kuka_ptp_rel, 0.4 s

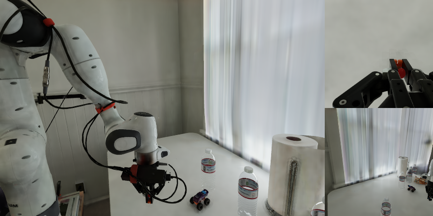R joints 11 -3 -16 -163 -3 161 -58, 359 -27 60, -1 0 -100, -84 55 1, 15. Camera 220 -557 523, 37 91 -19, 92 -38 -6

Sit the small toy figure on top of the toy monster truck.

PTP_REL {A1 0.49, A2 3.58, A3 -0.80, A4 9.68, A5 2.78, A6 -6.11, A7 -7.66}
GRIP(0.0)
